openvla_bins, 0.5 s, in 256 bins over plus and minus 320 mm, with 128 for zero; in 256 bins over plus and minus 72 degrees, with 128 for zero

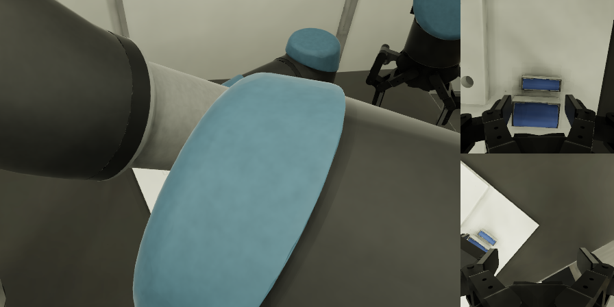R 276 -63 680, -1 69 72, 91 31 -28, 85. L 115 52 821, -1 69 72, 48 64 -61, 57. Camera 700, 1 -69 -72

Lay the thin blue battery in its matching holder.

128 128 128 128 128 128 255 101 95 106 129 71 68 255
